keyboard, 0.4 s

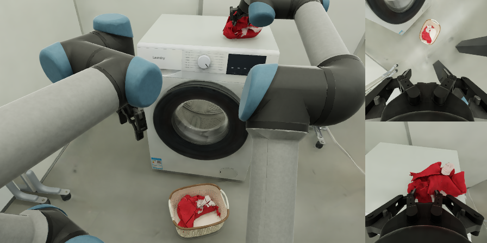R 249 283 1004, -2 74 67, 100 0 2, 46. L -148 430 486, -1 100 -1, 64 0 -77, 85. Camera 1218, 0 64 77, 100 0 0

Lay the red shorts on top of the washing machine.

R> z39
